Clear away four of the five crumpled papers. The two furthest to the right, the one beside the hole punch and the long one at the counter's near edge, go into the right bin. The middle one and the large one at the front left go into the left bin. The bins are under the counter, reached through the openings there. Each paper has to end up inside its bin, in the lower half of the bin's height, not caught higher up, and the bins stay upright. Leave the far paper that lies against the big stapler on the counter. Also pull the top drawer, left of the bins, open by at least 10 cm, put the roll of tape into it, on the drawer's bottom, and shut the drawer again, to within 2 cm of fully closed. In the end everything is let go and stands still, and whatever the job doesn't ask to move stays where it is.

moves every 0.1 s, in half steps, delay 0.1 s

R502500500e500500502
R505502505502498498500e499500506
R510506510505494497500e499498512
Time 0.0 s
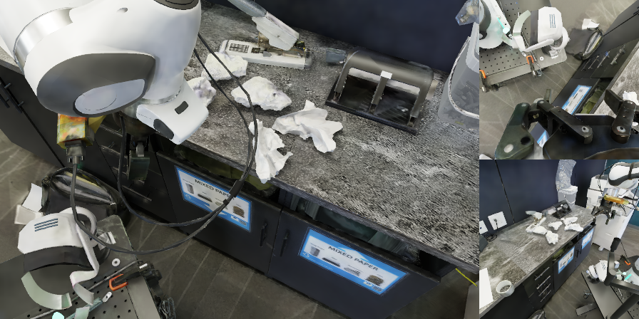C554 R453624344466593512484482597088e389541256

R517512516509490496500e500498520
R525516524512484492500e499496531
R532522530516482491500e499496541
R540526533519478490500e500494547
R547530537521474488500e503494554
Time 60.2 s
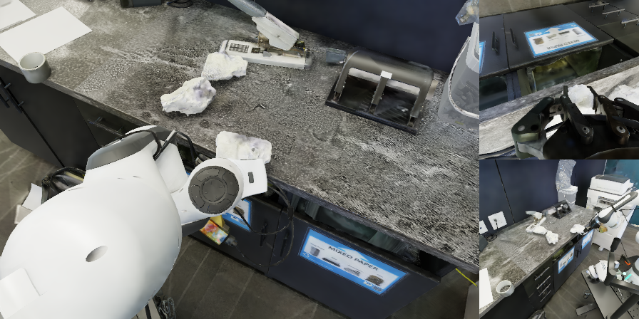C554 R491676365500580560421463548035e457553252

R472502424512472492490
R471506416512470492490
R474526421512474492490
R478544430511476494490
R482546451510480494490
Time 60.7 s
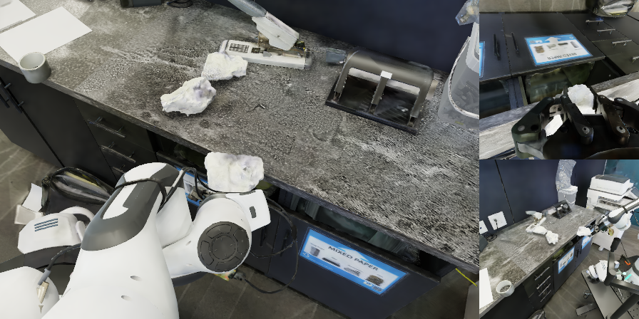C554 R488680350493576564414463534035e456558234

R486560470507486495490
R493572486505490495490
R499586494501492494490
R505566503502496492490
R513568507502496492490
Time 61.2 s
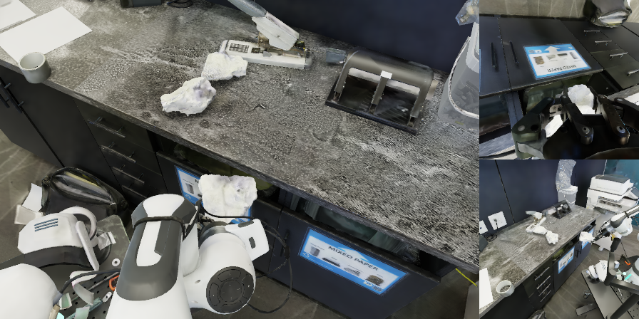C554 R485694343487574566412461528035e463568229

R517572506502498492490
R520584502502498492490
R518570504502500492490
R519570518504500493490
R520570531506502491490
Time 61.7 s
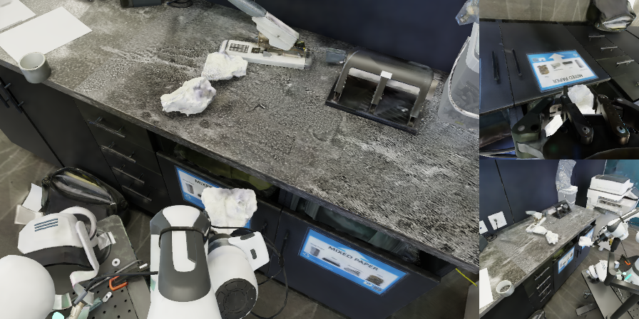C554 R486708343487575565412460527035e473579233

R520560531506502491490
R521546556510504492490
R522530576512506492490
R524518577512506492490
R524512587513506495490
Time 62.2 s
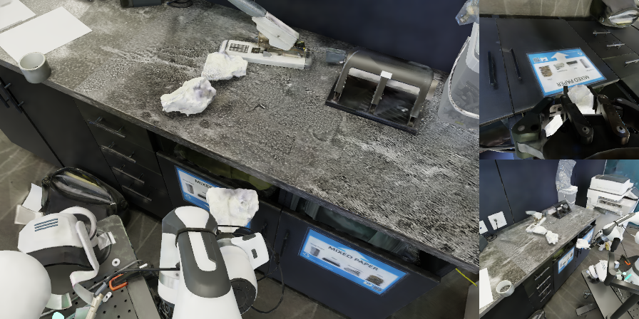C554 R488718351488572568413460528035e482592236

R525510591513508495490
R526508586513510495490
R527506592513512497490
R528502598513512497490
R527498592513512497490
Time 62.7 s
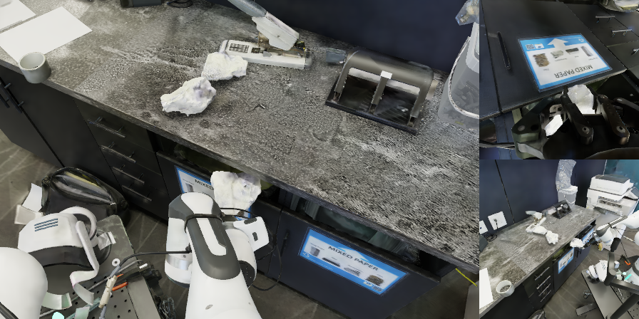C554 R490721366490567573413458527035e488605243

R528494596513512497490
R530490599513514497490
R528488586513514499490
R528492588513514499490
R527496584513514499490
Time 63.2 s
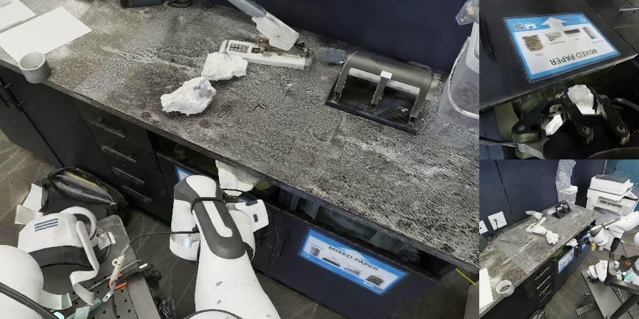C554 R492722382493562578414456528035e491616251

R528498578511514498490
R525498557509512498490
R522498548507510497490
R522498540507510497490
R522498538507508495490
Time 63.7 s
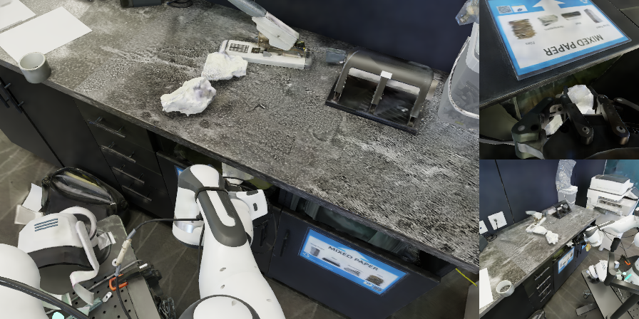C554 R494724394496558581416454529035e492626258

R521496533505508495490
R520494531506506493490e499520522
R518492529506506493490
R519492527506506493490
R518494522503506495490
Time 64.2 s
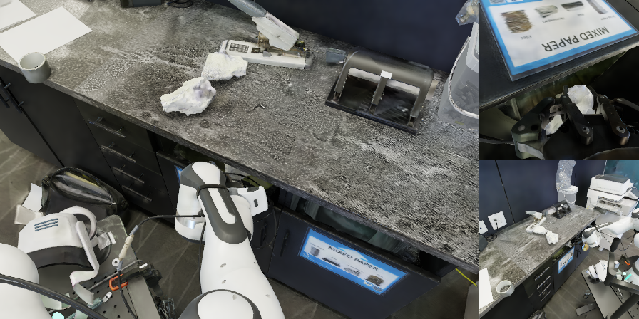C554 R495726399497556583417453529035e492630261

R516494522503506495490
R515492516503506495540
R514488511503506495540
R515486507503506495540
R513484505503504495536
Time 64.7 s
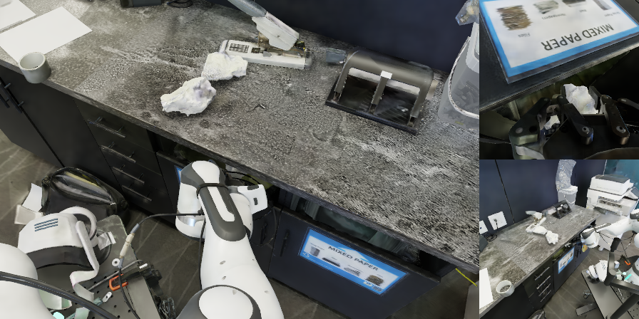C554 R495728401498555583417453530048e492633263

R514482503503504495526
R514482503503504497516
R510486502501504496506
R504490499
R500494498
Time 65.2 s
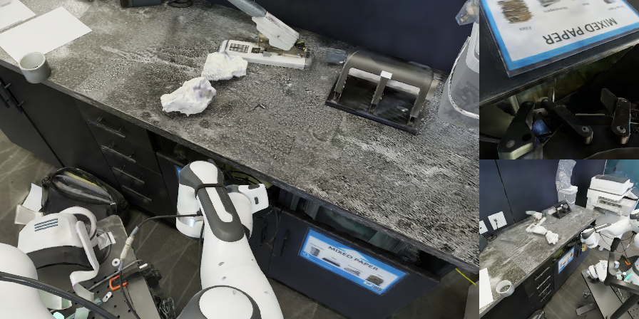C554 R497726402501554584417454531079e492634263

R496496499
R497498497
R497498497
R497498495
R499498496
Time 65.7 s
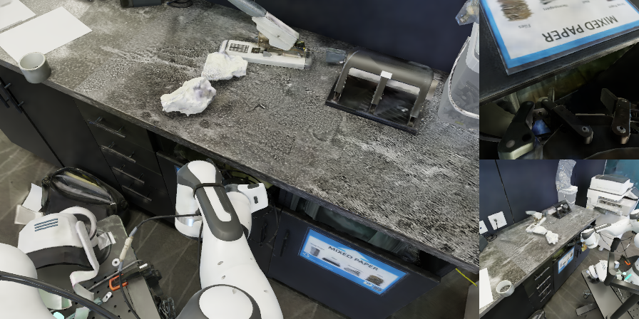C554 R497726402501554584417454531079e492633263

hold
hold
hold
hold
hold
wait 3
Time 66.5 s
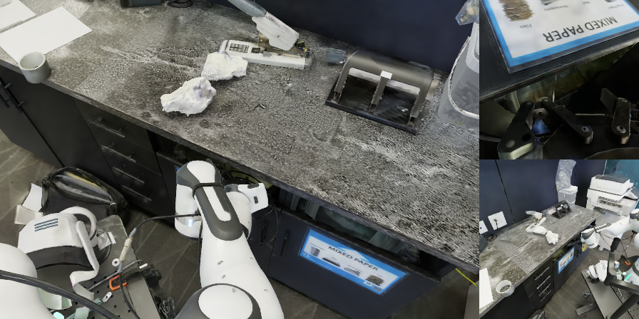C554 R497725402501555584416455531079e492632263

hold
R495492474496492491500
R494482445492486482500
R492474433491482476500
R492464416490478469500
R488456407489474467500
R485460417490476469500
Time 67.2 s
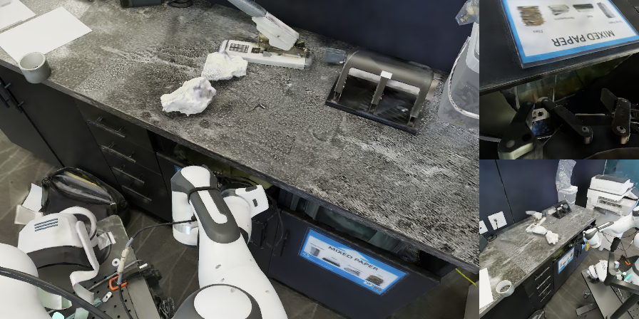C554 R496723394501558581410464527079e492624260

R479452418487470466500
R474444421483466464500
R467436425482462461500
R462428428478458460500
R455416443474468468500
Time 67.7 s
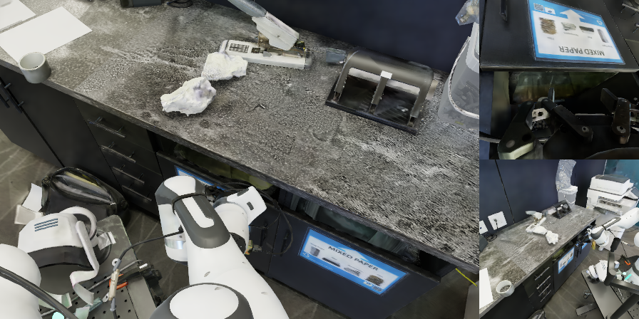C554 R493715380500565576402484513079e491605256

R450408456471478473500
R442394483467496483500
R437382507463514490500
R437374527462528496506
R437368535464534496506
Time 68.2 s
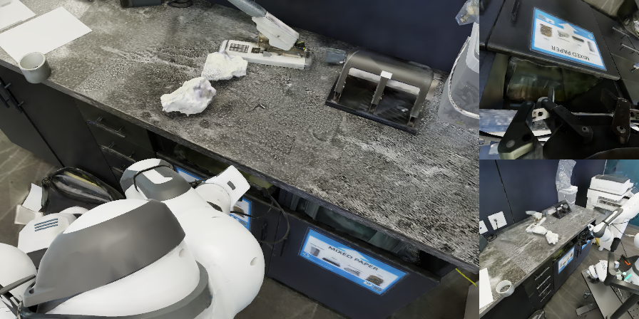C554 R484700376502576565401493510079e479575267

R447374538469538499508
R456382533474538505500
R464400535483538511500
R461416539490540518500
R458436550501538525500
